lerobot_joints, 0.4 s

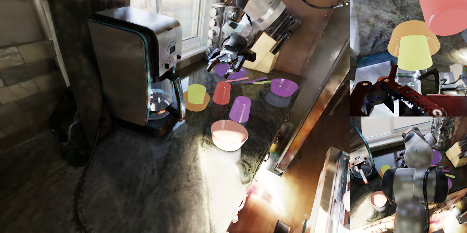R joints -22 24 -5 -103 48 104 -128, 592 -106 130, 12 72 -69, -98 19 3, 88. Camera 263 537 442, 51 -61 -61, -75 -66 2
{"j1.pos": -22.4, "j2.pos": 23.6, "j3.pos": -4.9, "j4.pos": -103.4, "j5.pos": 47.9, "j6.pos": 103.6, "j7.pos": -128.2, "grip.pos": 100}

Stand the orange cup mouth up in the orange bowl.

{"j1.pos": -26.8, "j2.pos": 18.5, "j3.pos": -7.5, "j4.pos": -114.8, "j5.pos": 54.8, "j6.pos": 108.8, "j7.pos": -133.8, "grip.pos": 100}
